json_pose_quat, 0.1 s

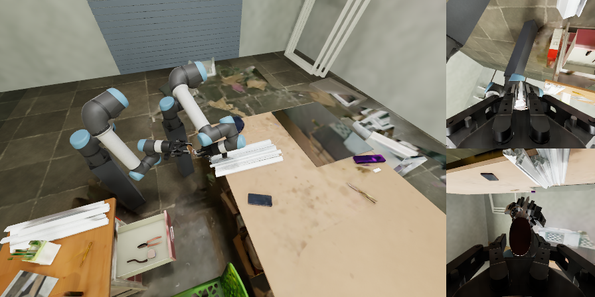R 498 188 534, 70 71 1, -71 70 -1, 49. L 531 239 480, -61 -64 -47, 79 -52 -32, 15. Camera 1158 -75 1336, -50 41 -76, 63 78 0
{"right": {"position": [0.498, 0.188, 0.534], "rotation": [0.658, -0.276, 0.646, 0.271], "gripper": 0.049}, "left": {"position": [0.531, 0.239, 0.480], "rotation": [0.113, 0.713, 0.475, -0.504], "gripper": 0.015}}

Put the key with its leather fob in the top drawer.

{"right": {"position": [0.499, 0.189, 0.532], "rotation": [0.657, -0.277, 0.647, 0.272], "gripper": 0.008}, "left": {"gripper": 0.000}}
